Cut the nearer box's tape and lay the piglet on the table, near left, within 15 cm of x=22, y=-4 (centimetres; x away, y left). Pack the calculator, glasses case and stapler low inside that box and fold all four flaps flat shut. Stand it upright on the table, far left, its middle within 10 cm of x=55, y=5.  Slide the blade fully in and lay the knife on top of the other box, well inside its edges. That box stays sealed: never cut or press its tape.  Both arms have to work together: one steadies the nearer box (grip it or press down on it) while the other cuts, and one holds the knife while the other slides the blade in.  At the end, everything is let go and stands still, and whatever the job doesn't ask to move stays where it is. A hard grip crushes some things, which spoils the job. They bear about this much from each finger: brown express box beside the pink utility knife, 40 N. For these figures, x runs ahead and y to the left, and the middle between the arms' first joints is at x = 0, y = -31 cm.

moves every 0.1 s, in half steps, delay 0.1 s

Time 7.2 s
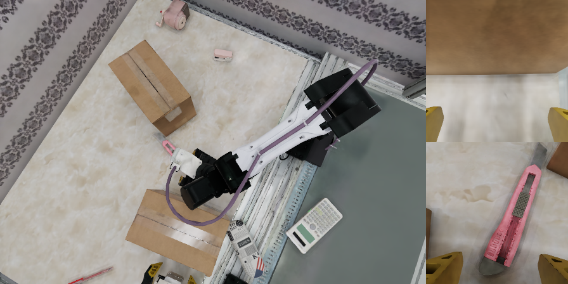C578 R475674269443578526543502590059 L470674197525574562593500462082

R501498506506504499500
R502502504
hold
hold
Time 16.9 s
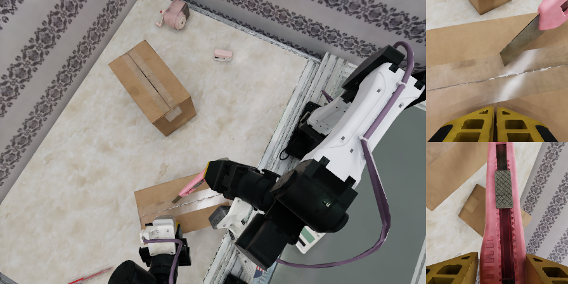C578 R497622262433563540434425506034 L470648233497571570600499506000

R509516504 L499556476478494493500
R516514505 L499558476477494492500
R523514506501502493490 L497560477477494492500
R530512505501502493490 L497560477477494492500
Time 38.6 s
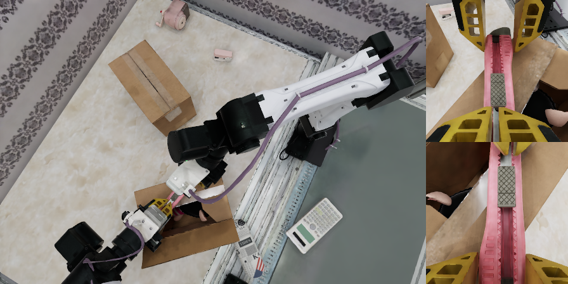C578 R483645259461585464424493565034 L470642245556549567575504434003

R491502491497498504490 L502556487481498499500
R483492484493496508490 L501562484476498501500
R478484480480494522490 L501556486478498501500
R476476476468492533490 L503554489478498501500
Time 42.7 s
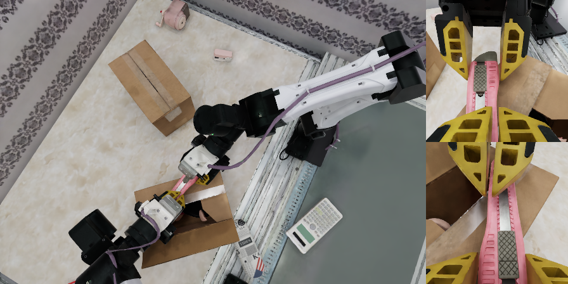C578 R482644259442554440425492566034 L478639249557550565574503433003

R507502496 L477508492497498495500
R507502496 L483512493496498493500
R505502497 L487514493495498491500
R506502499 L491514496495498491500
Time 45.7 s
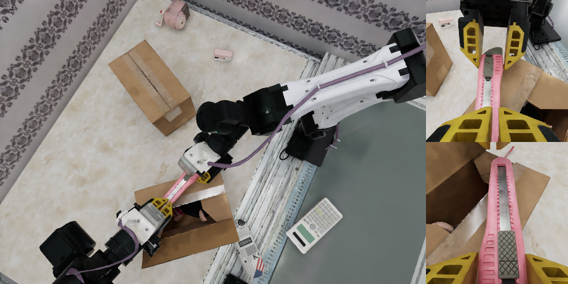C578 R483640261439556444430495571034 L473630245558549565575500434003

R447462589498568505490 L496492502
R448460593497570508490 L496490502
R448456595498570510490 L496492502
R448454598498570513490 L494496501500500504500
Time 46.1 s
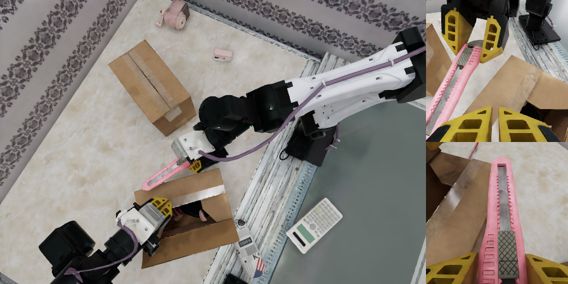C578 R479639270428557461450496587034 L473629245558549565575500434003

R448452598498572513490 L493502499498500505500
R447448596499572514490 L491514500497504520500
R447448596499572514490 L491524500495508537500
R449456600498572513490 L492530502492510549507
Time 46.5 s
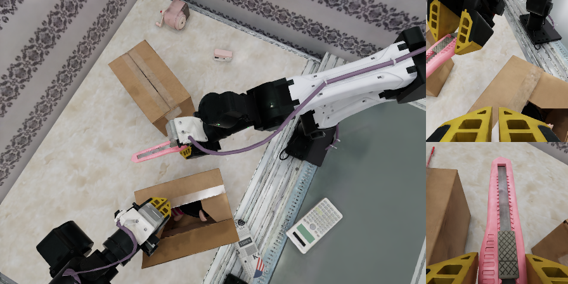C578 R475637280420557482475496597034 L472630245557551565575501433003

R451470600498572510490 L492530506493514560507
R454476601500574509490 L497524506496516565527
R456476600500574509490 L496518505498516569524
R460474600500574509490 L493518504499514571535
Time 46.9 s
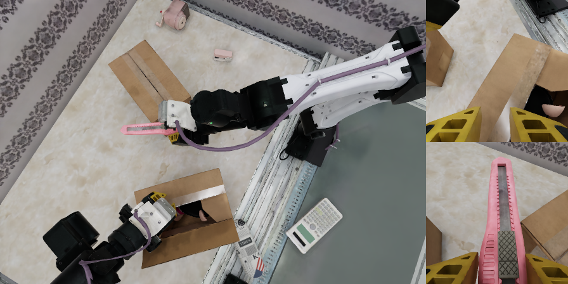C578 R470635288417556501499496600034 L472634246551563559569510429020

R464476603499574507490 L490520503499514571524
R468480603501574506490 L487522505498514569535
R473484603501572506490 L483522507501512570524
R477488598503572505490 L484522508502512569526
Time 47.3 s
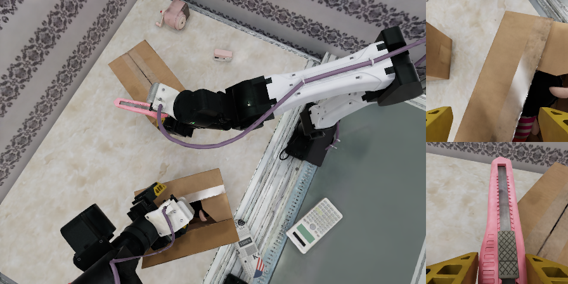C578 R464634299421555526530498595034 L474638246536578551555527421072

R482492598503574505490 L486522507502514567515
R483494597503574505490 L487514509504510554508
R488498597505574504490 L489510508507508544500
R495504593505576504490 L487502509510502531500
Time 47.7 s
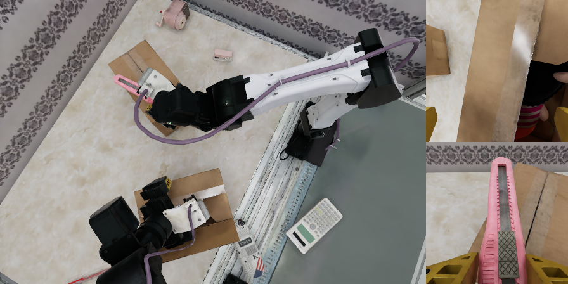C578 R459634309431556546555499584034 L476643246523586546541535416092

R499508589506576503490 L486494512510500524500
R496518574507568505490 L483500523513500520500
R494522566507560505490 L481514528513500520500
R498530551509544504490 L483528527511500517500
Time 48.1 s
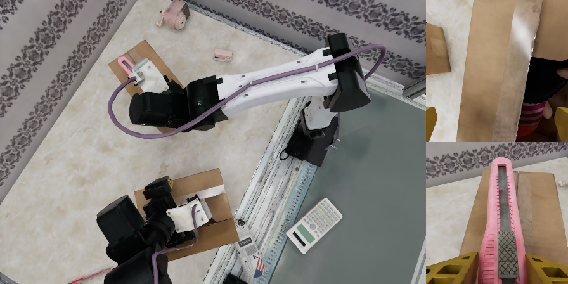C578 R455636316445557561575501566034 L475645246519586547538537415092

R499530541511530503490 L484534526508500516500
R505524536513520502490 L485524524507498514500
R507524535513518500490 L488514520505498513500
R506526533513518500490 L484506522507498514500
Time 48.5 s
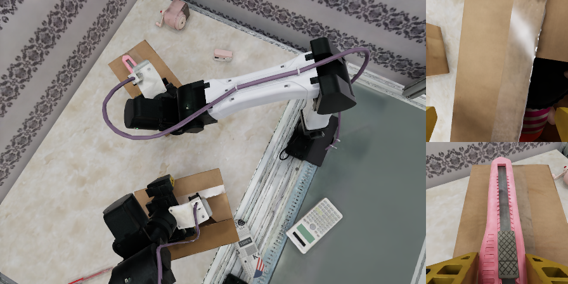C578 R454641318450557565580502560034 L475649247518586547537539416092

R503522532513516502490 L484504525510496515500
R503526532513516502490 L478502536517494516500
R505532531512516501490 L474500545522492516500
R505524531512516501490 L478498543522490516500
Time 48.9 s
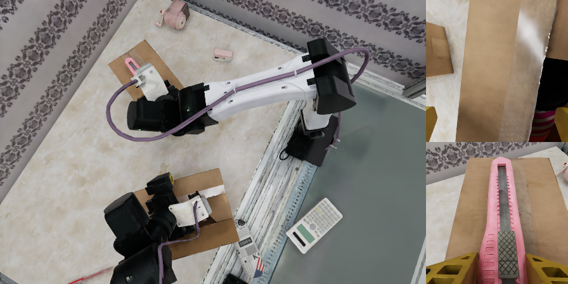C578 R455643318450557565580501560034 L474650249517585550537542417092

R503518532512516501490 L482496539519490515500
R503514532512516501519 L487488527515492512500
R503514532513516500519 L489476517513492511500
R506516533512516498517 L489460517513492511500
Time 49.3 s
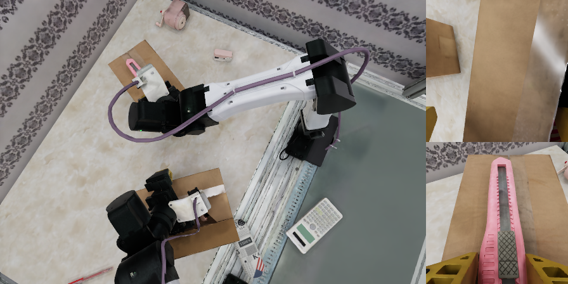C578 R455644318450557565580502560043 L474651252515583554538545419092

R510518531512516496500 L488446520513492511500
R514504527512514493500 L486434525513492511500
R520486521511514492500 L485426531511492512500
R518462517511512494500 L485434535508494511500
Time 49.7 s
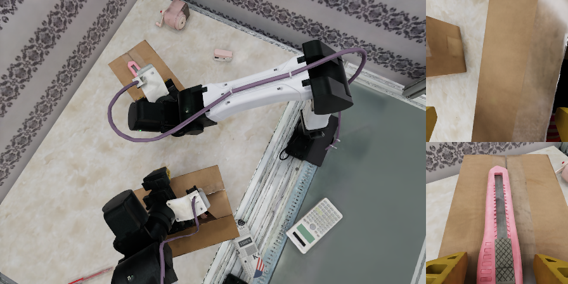C578 R455645319452556567581500558051 L473646253514582556538548421092

R515438510510510497500 L486446537505494509500
R521440500508502498500 L484458538502494508500
R536454495507494496500 L483460536502492508500
R566474488506486490500 L482466539502492508500
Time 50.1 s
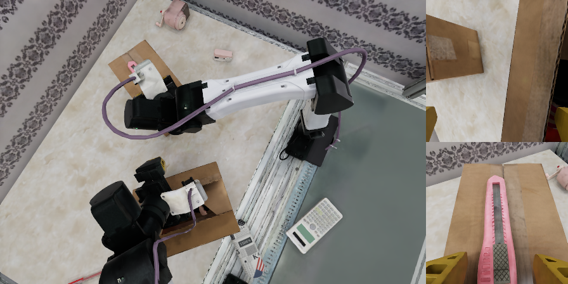C578 R456641319453557568582500557051 L472637258513580558537550422092

R587484477504478486500 L482472539505492509500
R587490468502474487500 L484480538502494508500
R582494466501474488500 L484486538502494508500
R580498467500474487500 L483486541505494509500
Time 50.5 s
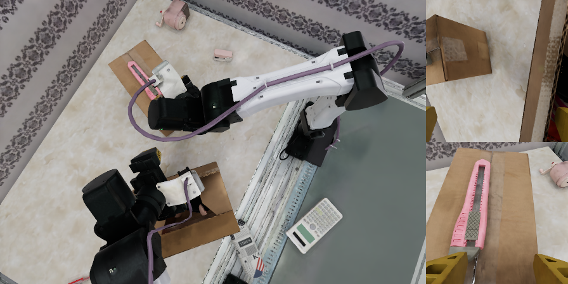C578 R468640316450559563576495565051 L470633263513580558537550422092

R582502468501474486500 L483488541505492509500
R568502475502478487500 L485490535505492509500
R573506475501478486500 L484490538506492511500
R579510474502478483500 L482490539506494511500
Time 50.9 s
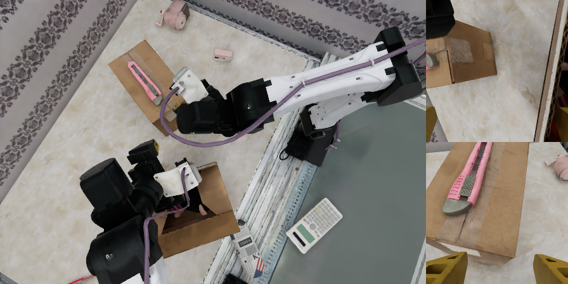C578 R480639311444562556567494574051 L469633267513580558538550422092

R591516470503476480500 L480490544506494511500
R576512476502480483500 L481490542507494510500
R576514476502482483500 L484496538505494509500
R581518473503482480500 L484498538505494509500
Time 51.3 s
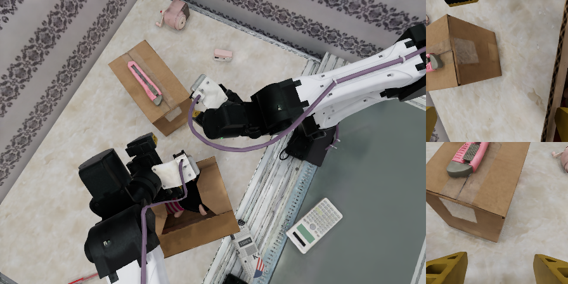C578 R491640306441565549559492581051 L468633270513580558537550422092

R594524468504478478500 L482500543506494511500
R581518478504484482500 L484498538506494511500
R580520480502486483508 L486496534507494510500
R582522475502486483508 L486494533507492510500
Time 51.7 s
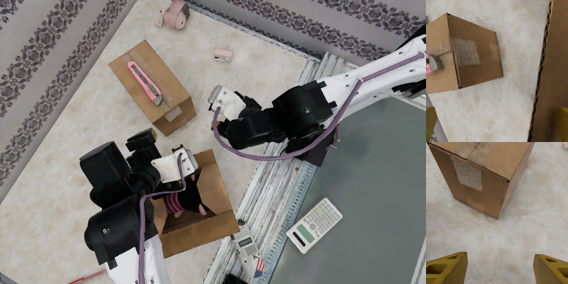C578 R501642300440568541548489587053 L467635273513581557537549421092

R591524468501484484505 L486494533507494510500
R572518482501490486500 L487492532508494511500
R568518480502490487505 L489492526507494510500
R568520471502486487505 L491490521506494511500
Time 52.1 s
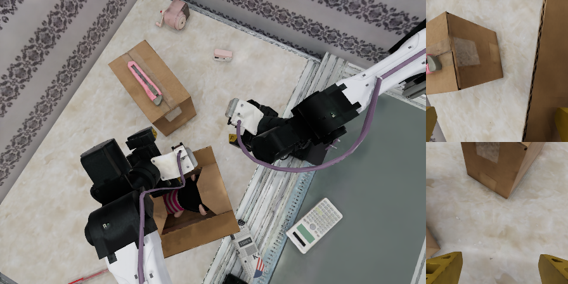C578 R511644294439572533537489592061 L467636274514581557538549421092

R574520456503478489500 L491492518505494509500
R576518460503480489505 L493478508505494509500
R573518463503480489505 L496464500504494507500
R573518466506480490500 L498450492502494508500
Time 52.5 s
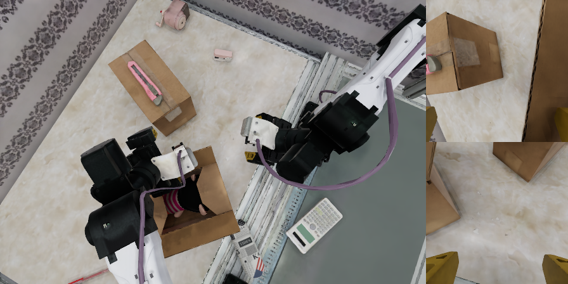C578 R521646282437575520520490598067 L467635274514581557538549421092

R554514487508490494500 L499456494504494507500
R554514492508492494505 L498462496505494509500
R560518489509492491505 L496468497505494509500
R569522477511484490500 L496458500508494511500
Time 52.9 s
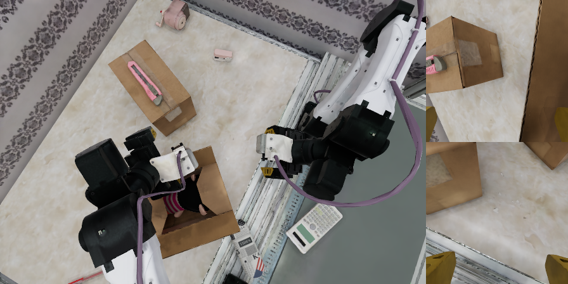C578 R530648273438578510507493600072 L468632273514582556538548421092

R552516491510492493500 L493456504510494511500
R550516492510494493506 L491462505510494511500
R553516485510490493506 L492466506510494511500
R565518473510484493500 L493468508510494511500
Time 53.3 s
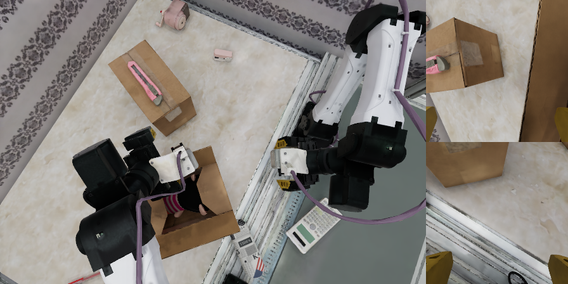C578 R538651267440580504497493600075 L468630272514582556538548421092

R547510486508490494500 L493468508510496511500
R544508486506492494505 L493468508510494511500
R550506478503490494505 L493470508510494511500
R563510465503484494500 L493470508510496511500
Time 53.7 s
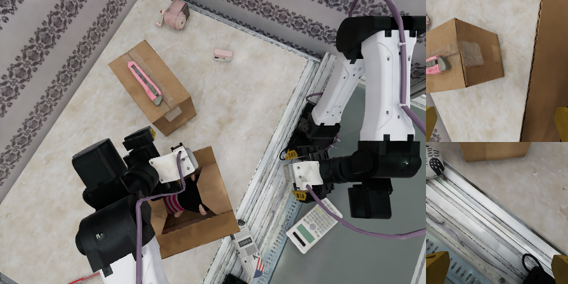C578 R549655260445583497484492598081 L468630272514581556538548421092

R549504472502488495500 L493470508510494511500
R548502466499488494505 L492472506510494511500
R550504458496486493505 L492472506510496511500
R561508445496480493500 L495474507509498509500
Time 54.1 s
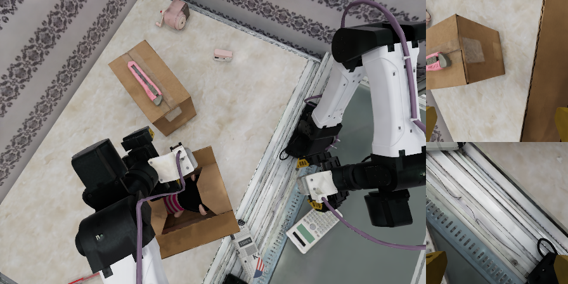C578 R558658254449586493473492596086 L467629272511581557538549422092

R548506454497484495500 L498484505507500505500
R550508453495482496505 L501494506
R553510451494480494505 L500498504
R563516444496474493500
